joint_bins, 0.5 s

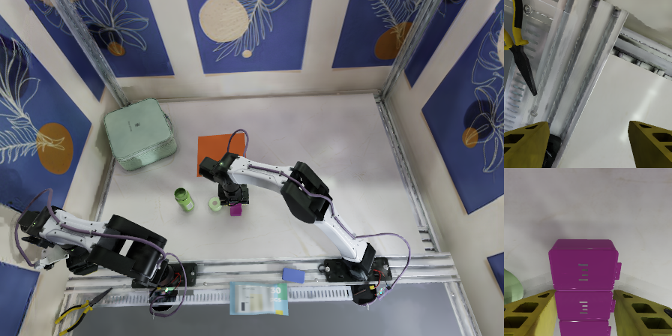R joints 59 134 112 -68 0 59, 239 78 12, -1 -2 -100, 1 -100 2, 41. L joints 71 69 51 -66 -8 -41, 45 507 100, -10 15 -98, 91 41 -3, 61. Camera -161 -7 925, 51 2 -86, -2 -100 -4

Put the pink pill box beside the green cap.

128 129 128 128 129 128 0 194 129 118 151 128 154 166
